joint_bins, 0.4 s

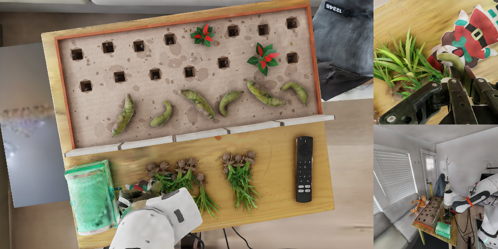R joints 3 -20 16 -145 5 127 34, 403 142 55, 1 -1 -100, 30 95 -1, 13. Camera 602 102 777, -6 -5 -100, 0 -100 5

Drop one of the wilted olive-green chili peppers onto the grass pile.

127 129 129 129 127 127 129 0
